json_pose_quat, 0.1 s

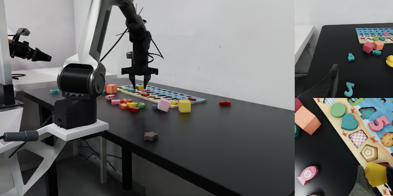R 426 -38 52, 30 34 -89, 74 -67 -1, 33. L 175 275 163, 94 -12 -33, -14 -99 -2, 100. Camera -338 -869 261, 68 70 -23, 72 -70 0
{"right": {"position": [0.426, -0.038, 0.052], "rotation": [0.098, -0.889, -0.394, -0.213], "gripper": 0.033}, "left": {"position": [0.175, 0.275, 0.163], "rotation": [0.033, 0.813, -0.062, 0.578], "gripper": 0.100}}

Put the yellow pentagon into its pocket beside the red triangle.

{"right": {"position": [0.435, -0.030, 0.045], "rotation": [0.110, -0.881, -0.395, -0.236], "gripper": 0.028}}
